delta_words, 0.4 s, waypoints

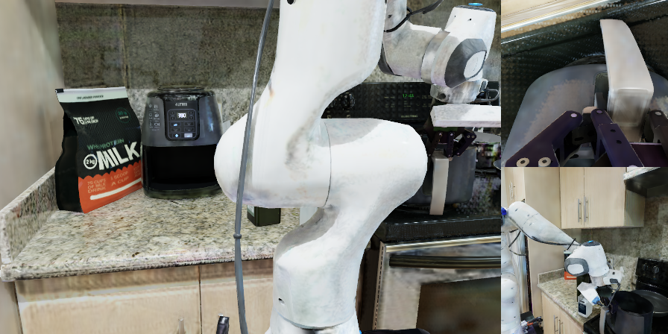R 431 225 887, 4 95 30, -99 0 12, 30. Camera 398, 0 25 97, 100 0 0

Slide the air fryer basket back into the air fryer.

R left 2 up 30 near 4 tipaway 1 close 30
